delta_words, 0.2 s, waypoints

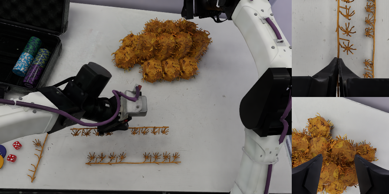R 214 524 601, -25 64 73, 95 0 33, 55. L 29 639 253, 79 61 5, 9 -4 -100, 3. Camera 717, 11 87 48, 99 -13 0

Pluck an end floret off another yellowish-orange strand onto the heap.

R right 6 up 31 near 22 tipaway 1 cw 1 L left 32 up 20 away 20 tipaway 3 ccw 22 tipright 3 close 3
